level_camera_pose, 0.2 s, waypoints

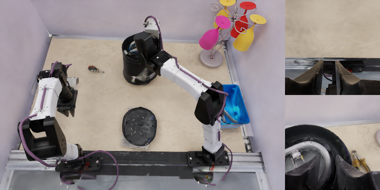R 85 698 647, 22 28 94, 97 -11 -20, 29. L -290 838 337, 0 100 -1, 100 0 2, 19. Camera 956, 4 88 46, 100 -5 0
R521675412522528594597489480029 L428709334500600499600500502019

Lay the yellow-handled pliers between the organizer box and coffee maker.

R522663410522518596597493479028 L428710334500600499600500502020
